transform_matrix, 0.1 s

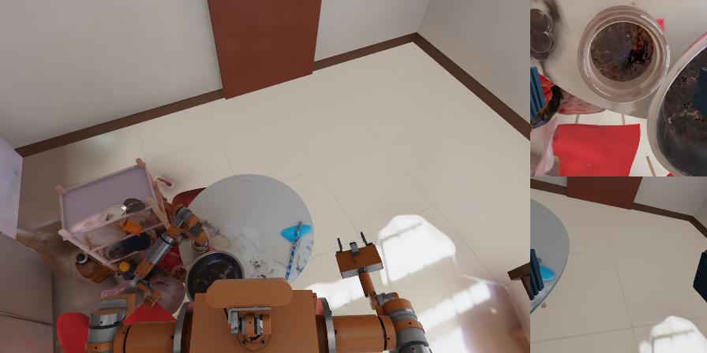R 391 -382 258, 94 2 -35, 13 -95 29, 88. L 462 297 153, 0 0 -100, -62 -79 0, 88. Camera -81 -42 1470, 55 1 -83, -3 -100 -2
right matrix: 0.328 0.130 0.936 0.391 0.314 -0.949 0.022 -0.382 0.891 0.287 -0.352 0.258; gripper: 0.088
left matrix: 0.786 -0.618 0.004 0.462 -0.618 -0.786 0.001 0.297 0.002 -0.004 -1.000 0.153; gripper: 0.088

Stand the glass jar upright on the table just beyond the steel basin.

left matrix: 0.780 -0.626 -0.003 0.462 -0.626 -0.780 0.008 0.295 -0.007 -0.005 -1.000 0.148
